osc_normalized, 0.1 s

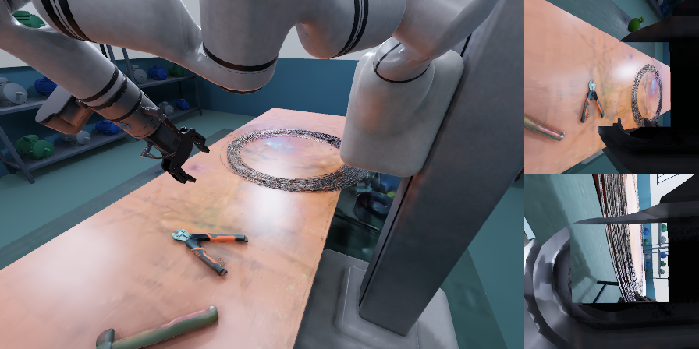R 23 -422 3, 80 -40 -44, 40 -19 90, 22. L 324 330 260, 0 -62 -78, 1 -78 62, 62. Camera 29 631 472, 37 -77 -52, -90 -43 0

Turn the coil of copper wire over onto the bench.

[0.000, 0.003, -0.003, 0.000, 0.000, 0.000, 1.00, 0.000, 0.000, 0.000, 0.000, 0.000, 0.000, -1.00]
